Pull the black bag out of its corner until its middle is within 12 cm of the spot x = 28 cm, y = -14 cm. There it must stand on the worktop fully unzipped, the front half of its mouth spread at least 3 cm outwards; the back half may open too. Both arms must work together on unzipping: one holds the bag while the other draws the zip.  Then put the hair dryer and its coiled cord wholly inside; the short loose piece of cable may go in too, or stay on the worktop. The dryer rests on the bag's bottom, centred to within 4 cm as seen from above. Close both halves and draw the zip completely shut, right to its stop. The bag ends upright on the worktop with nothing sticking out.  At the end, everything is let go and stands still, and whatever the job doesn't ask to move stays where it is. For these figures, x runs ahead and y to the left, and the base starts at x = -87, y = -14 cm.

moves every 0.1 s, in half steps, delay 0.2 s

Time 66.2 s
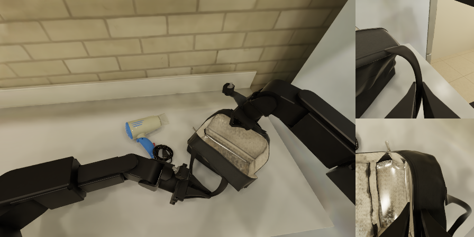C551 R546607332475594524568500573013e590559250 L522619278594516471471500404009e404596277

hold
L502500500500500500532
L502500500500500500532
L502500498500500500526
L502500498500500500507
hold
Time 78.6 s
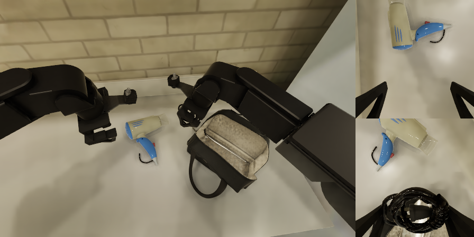C551 R509598333471594517550500586079e568550261 L451589319501597524535522409091e398538250

R550476503502526502500e535502478 L531534554497494516500e586520541
R540478500502518504500 L527530551497492512500
R541482486502510502500 L544540542496496506500
R547482474502508502500 L544544542
R560482471502510502500 L546546546498496502500
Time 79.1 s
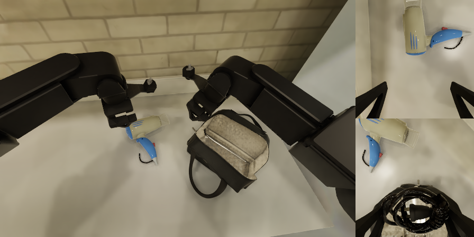C551 R517594334474594521564501576079e573549258 L458591330488596525537527411091e416539257

R564490465502508500500 L554552539
R562496457 L554550539
R563498451 L552550539
R548496468 L536540530
R538496472 L515526517
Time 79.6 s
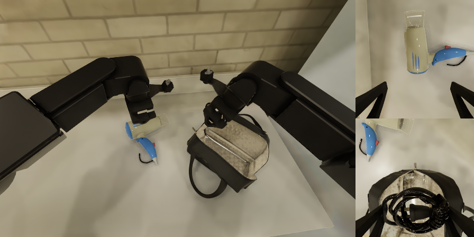C551 R529593326475594522568501573079e583549250 L469598339487596524537527411091e429546264

R533496474 L502514508
R537494474 L500512504
R533496480 L500514504
R527496481 L500514504
R521496483 L500514504
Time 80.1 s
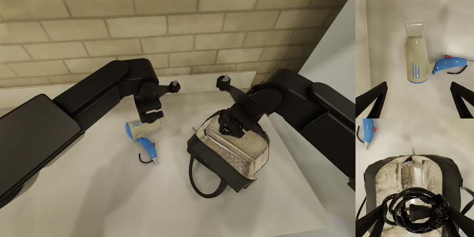C551 R537593320475594522568501573079e591550243 L473601341487596524537527411091e435550267

R521494487 L502514502
R521496489 L504512498
R521496489 L506506498
R523496487 L504504498
R516494491
